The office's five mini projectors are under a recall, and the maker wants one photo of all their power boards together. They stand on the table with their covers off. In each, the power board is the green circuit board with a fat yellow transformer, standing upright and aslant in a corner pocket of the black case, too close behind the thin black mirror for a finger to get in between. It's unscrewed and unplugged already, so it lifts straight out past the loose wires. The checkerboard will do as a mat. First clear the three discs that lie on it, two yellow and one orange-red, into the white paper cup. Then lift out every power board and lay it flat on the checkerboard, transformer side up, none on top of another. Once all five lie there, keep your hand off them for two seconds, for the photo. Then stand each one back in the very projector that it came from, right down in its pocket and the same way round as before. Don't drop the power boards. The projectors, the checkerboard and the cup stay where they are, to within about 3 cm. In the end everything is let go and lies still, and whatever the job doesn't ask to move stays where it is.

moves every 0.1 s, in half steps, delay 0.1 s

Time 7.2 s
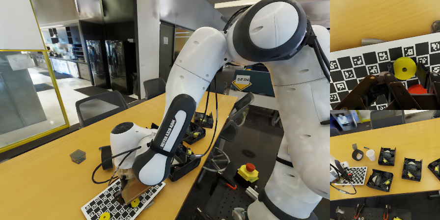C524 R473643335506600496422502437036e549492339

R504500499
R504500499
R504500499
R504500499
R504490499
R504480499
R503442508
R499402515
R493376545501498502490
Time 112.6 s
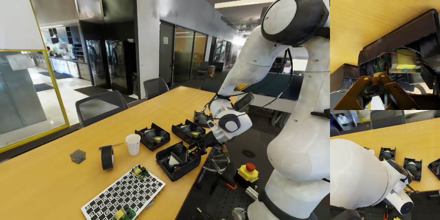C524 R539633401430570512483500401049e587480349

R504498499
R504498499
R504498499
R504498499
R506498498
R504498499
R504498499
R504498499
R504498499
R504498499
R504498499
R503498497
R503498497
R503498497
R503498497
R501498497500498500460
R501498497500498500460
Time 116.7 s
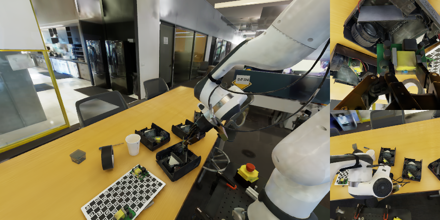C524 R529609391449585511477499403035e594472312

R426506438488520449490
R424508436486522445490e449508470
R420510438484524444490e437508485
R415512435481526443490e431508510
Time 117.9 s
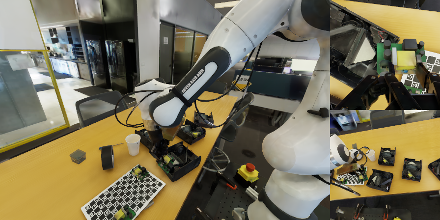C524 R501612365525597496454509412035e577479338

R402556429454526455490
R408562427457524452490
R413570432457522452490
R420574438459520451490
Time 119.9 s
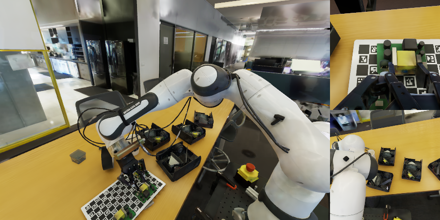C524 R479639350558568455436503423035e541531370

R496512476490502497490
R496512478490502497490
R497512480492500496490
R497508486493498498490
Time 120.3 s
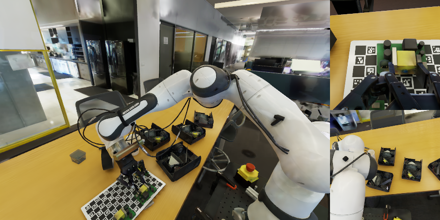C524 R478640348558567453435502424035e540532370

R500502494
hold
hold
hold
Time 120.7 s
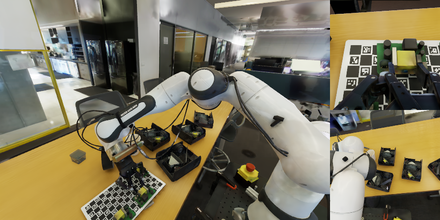C524 R477641347558565452436501424035e539533369

hold
hold
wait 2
R500500500502500499515
R500500500502500499515
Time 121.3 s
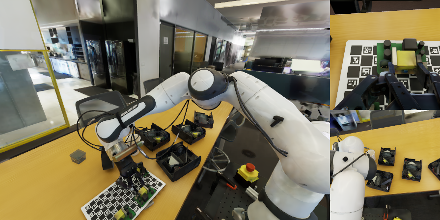C524 R478641347558565451436501423035e539533369

R500500500502500499515
R500500500502500499508
hold
hold
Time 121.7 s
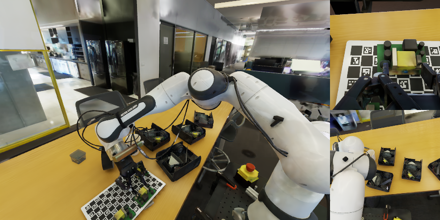C524 R478641347559565451436501423049e539533369

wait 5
R494492506
R488484513
R488452538506506506500
R492424560510510511500
R514418574515516518500
R536420576519520523500
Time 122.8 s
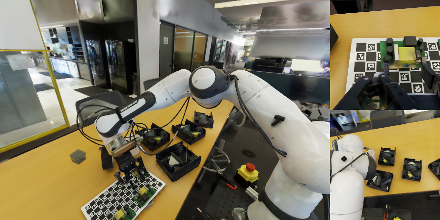C524 R475636352556568453434502425049e541530369

R551438564519522523500
R567456556522524524500
R575468549523524523500
R575474541523522522500
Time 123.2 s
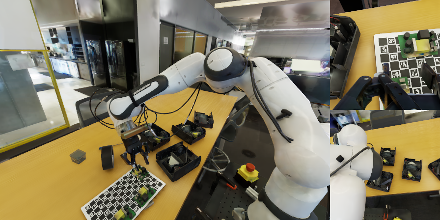C524 R479626366543578455427501432049e552516372

R579474541525522521500e598376458
R580474543527524522500e594380442
R578476544527522522500
R582478549529522521500
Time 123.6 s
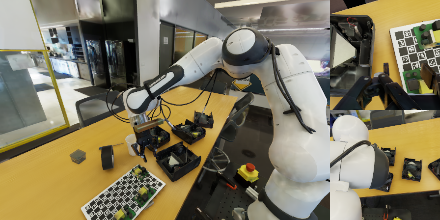C524 R487623375530587460419501441049e565502370

R585480552529522521500
R582484549528520519500
R584484548528520519500
R584486548530518519500
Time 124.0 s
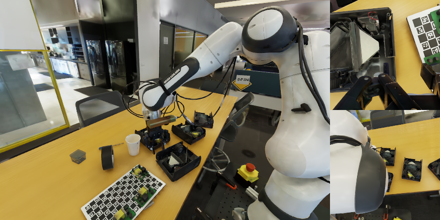C524 R497620385518594470413502452049e574490362

R578486546530516517500
R582488549531516516500
R582488551533518516500
R580490550531518514500
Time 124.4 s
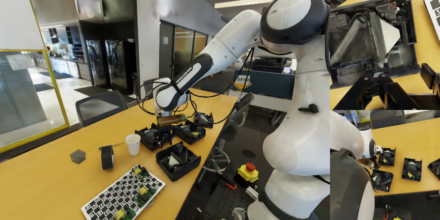C524 R506618395509598482408501461049e580483353

R585492552533518514500
R587492558535518513500
R584494555534518511500
R586494556533518509500
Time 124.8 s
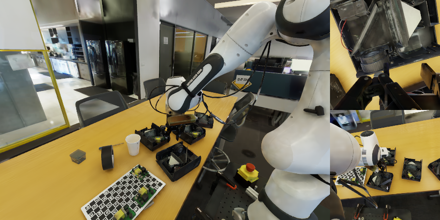C524 R516617404501600497404500471049e584478344

R586496556535520509500
R582496555534520507500
R584500555536520504500
R582500555536522504500
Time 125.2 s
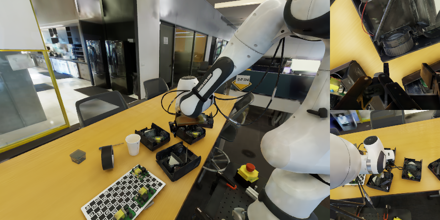C524 R526616415498599513402500481049e586476339

R576502551534520505500
R574504550532520507500
R573506548532520507500
R565508544529520509500
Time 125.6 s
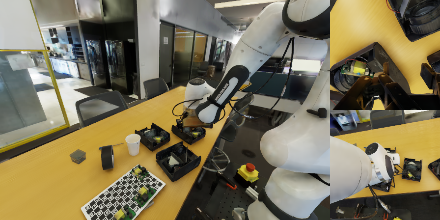C524 R538615425501595531400503492049e588476339

R561514544527520509500
R556518550527518509500
R548520551524518508500
R540530545518514508500
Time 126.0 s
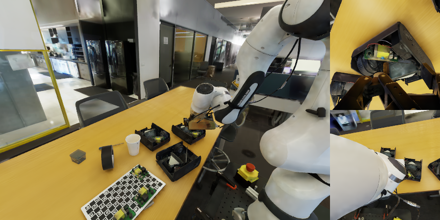C524 R550615434505588548400504503049e591477342

R530538536513510506500
R523540528508506504500
R518540519503504503500
R516538513501504504500
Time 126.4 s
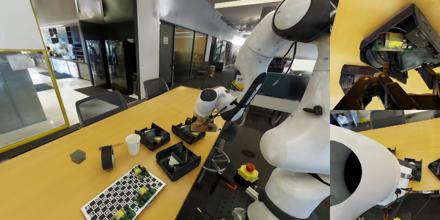C524 R556617441507583556401502510049e592479347

R514534508
R512532504499500503500
R510530498
R505532496
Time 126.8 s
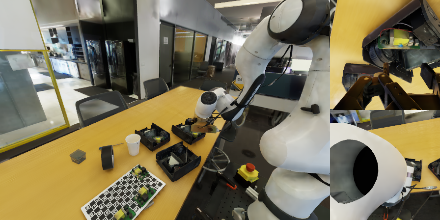C524 R558619445508581558401501512049e593480351

R502534493
R501536491e496512525
R500532487495498504500e497510520
R495528487495498504500
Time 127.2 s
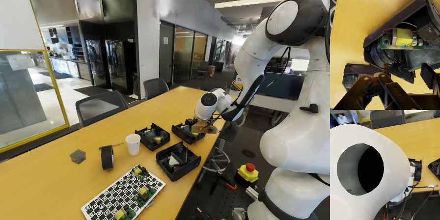C524 R560621446509580559401501513049e593481353

R489524483495498504500
R489520483494496502500
R491520482494496502500
R493520481494496502500
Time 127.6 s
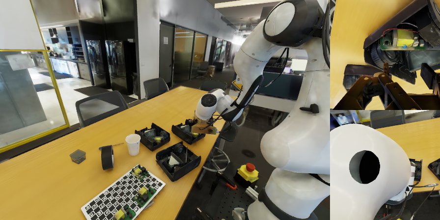C524 R560621447509580559401501513049e593482354

R494518483494496502500
R495514485494498502500
R496508489
R497502492
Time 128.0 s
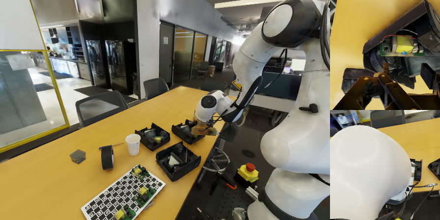C524 R559624445508581558401501512049e593482355

R498498494
R499496498
R502496499
R502496499
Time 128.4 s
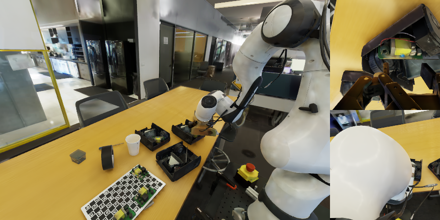C524 R558624444507582557401500512049e593482355

R502496499
R502496499
R502496499
R502496499
R502496499
R502496499
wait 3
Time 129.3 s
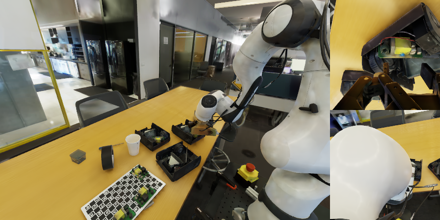C524 R559624445507582557401500512049e593482355

hold
hold
R502510499
R501516504
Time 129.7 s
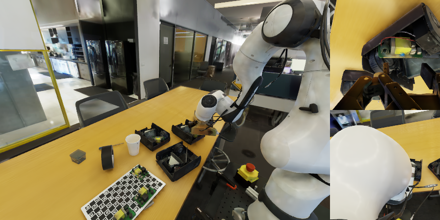C524 R559624444507582557401500512049e593482355

R501528508
R500538511
R500540513
R501540519
R500536523
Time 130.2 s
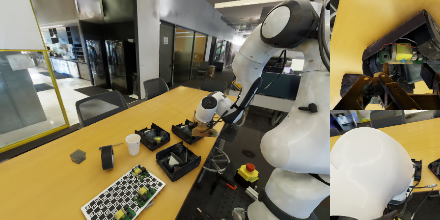C524 R559627443507583555401501511049e593483357

R500534528505504502500
R500534528505504502500
R499534526505504502500
R499530526
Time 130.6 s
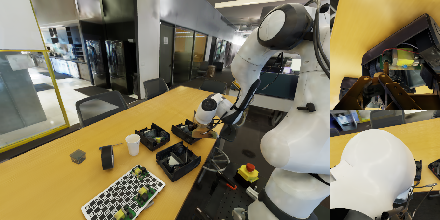C524 R559630443507583555401501511049e593485359

R498526524
R497524522
R499520522504502501500
R499518522504502501500
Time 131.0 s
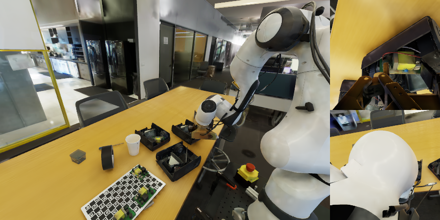C524 R559632444507583555401501511049e593486361

R497516522505502502500
R499514522507502502500
R499514522507504502500
R497514522504504501500
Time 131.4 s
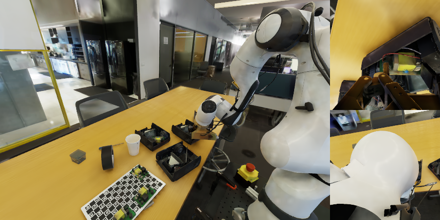C524 R560632444507583555401501511049e593486362

R495512517
R491510512
R494506506
R496500501
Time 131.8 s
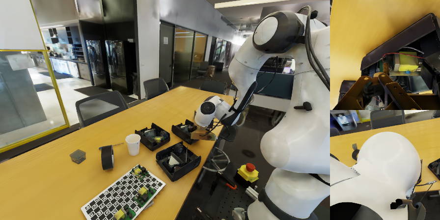C524 R559634446507582556401500512049e593488364

hold
R501496497
R501496497
R501496497
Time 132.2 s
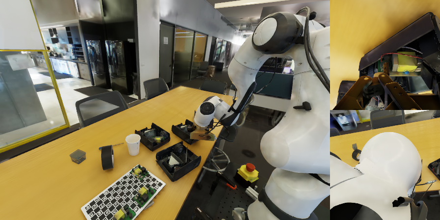C524 R559634447507582557401500513049e593488364

R501496497
R501498497
R501496497
R501498497
R501498497
R501498497
R501498497
R501498497
R501498497
R501498497
R501498497
R501498497500500500460
R501498497500500500460
R501498497500500500460
R501498497500500500465
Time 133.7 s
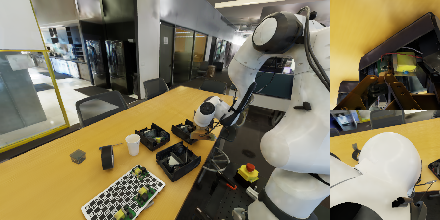C524 R559634447507582557401500513035e593488364

R501500497500500500466
R500498500500500500466
R500498500500500500466
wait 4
R501494497
R502486495
R504470492
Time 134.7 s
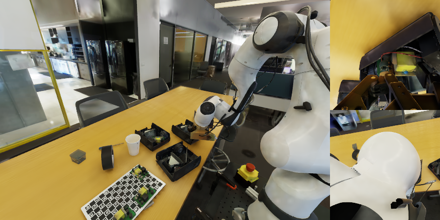C524 R559633446507582557401500512035e593487363

R502454489
R502434489
R503418490
R495402485
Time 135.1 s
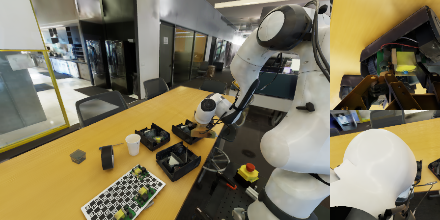C524 R559627446507582557401500513035e593484358

R487390477496500501490
R466412459490502502490
R447438443484506504490
R432462431478506504490
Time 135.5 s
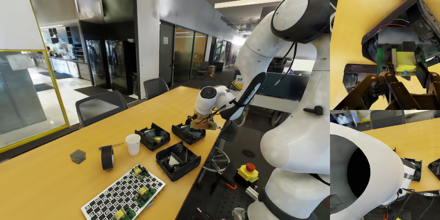C524 R556614443508584554401500515035e592478346

R442480440482504502490
R443490444479506501490
R445494443477508500490
R438496440474510499490
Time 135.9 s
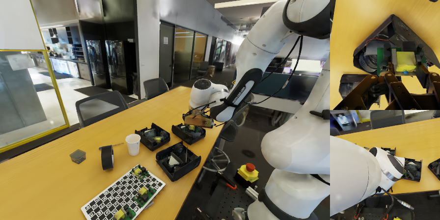C524 R546610434506589544402498518035e590475338

R447494449480508499490
R444496446478508499490
R443498444475510501490
R435498439473510501490
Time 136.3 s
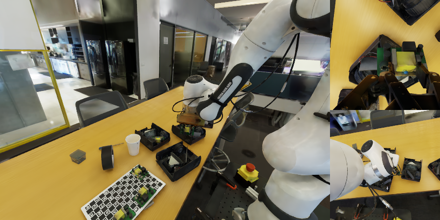C524 R538610426507594534403499523035e587475334

R442496451477508502490
R436496453477508502490
R431496451474508503490
R422498443470510505490
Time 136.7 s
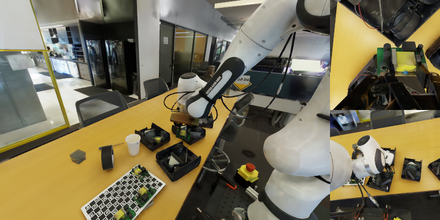C524 R530610417506597523404499528035e586475332

R430498455476508504490
R425502453474508505490
R421508448470508507490
R410510441467510508490
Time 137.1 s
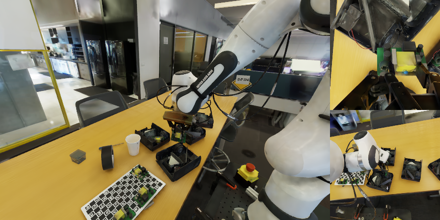C524 R522609409504599513406500533035e584475331

R421510452470506507490
R418512449470506507490
R416512445467508510490
R406512436465510510490
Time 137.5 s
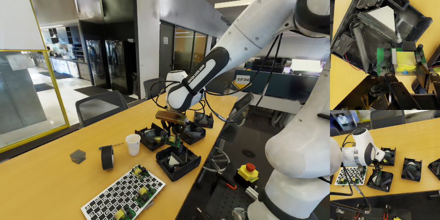C524 R513610401501600501407501537035e582475334

R419510448469508509490
R419510447469508509490
R415512442467510510490
R406512434465510510490
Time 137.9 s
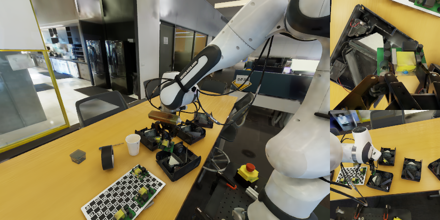C524 R504611393496599490409501542035e581477337

R418510445469508509490
R416512443469508509490
R414512440467510510490
R405512432464512511490e466530553
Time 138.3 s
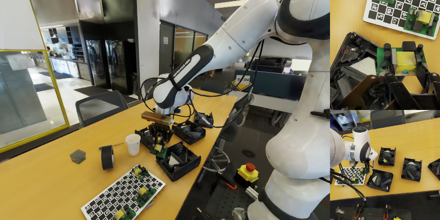C524 R495612385491597479411501545035e579479342

R417510443469510509490e468528546
R417512443469510509490
R417514441467510510490
R411518437464512513490
